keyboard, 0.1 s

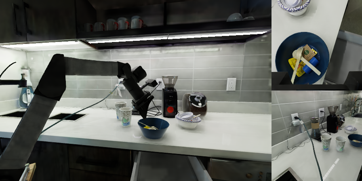R 34 184 533, 57 81 15, 20 4 -98, 36. Camera 315, 0 11 99, 100 1 0

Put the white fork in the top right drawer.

> w4
